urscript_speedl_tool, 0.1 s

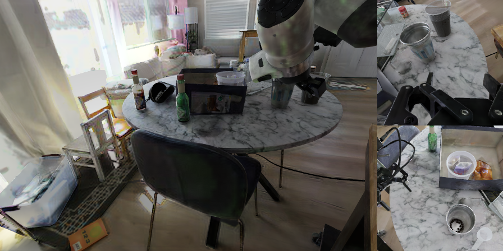R 315 183 535, 52 60 60, 61 24 -76, 88. Camera 326, -3 48 88, 100 5 0

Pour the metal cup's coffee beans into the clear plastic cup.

speedl(in_tool([-0.004, -0.042, 0.113, 0.48, 0.24, -0.48]), a=5)
rq_move(2)
